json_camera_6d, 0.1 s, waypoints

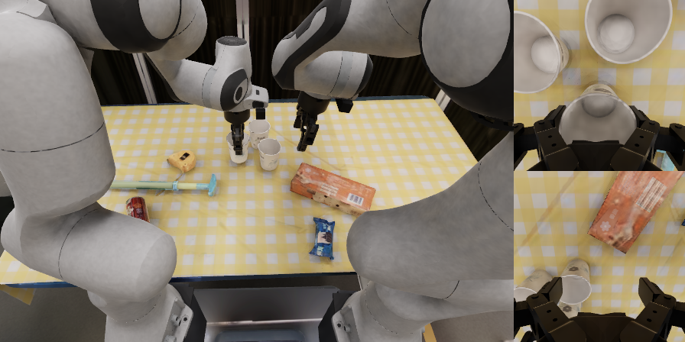R 115 -93 827, -18 65 74, 2 76 -65, 85. L -56 -86 950, 0 65 76, 2 76 -65, 69. Camera 739, -1 -65 -76
{"right": {"position": [0.115, -0.093, 0.827], "rotation": [0.984, 0.103, 0.148, 0.019, 0.756, -0.654], "gripper": 0.085}, "left": {"position": [-0.056, -0.086, 0.950], "rotation": [1.000, -0.021, 0.013, 0.024, 0.756, -0.655], "gripper": 0.069}}

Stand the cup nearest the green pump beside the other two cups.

{"right": {"position": [0.114, -0.083, 0.826], "rotation": [0.998, 0.021, 0.051, 0.018, 0.754, -0.657], "gripper": 0.085}, "left": {"position": [-0.054, -0.078, 0.960], "rotation": [1.000, -0.030, 0.006, 0.026, 0.756, -0.654], "gripper": 0.069}}
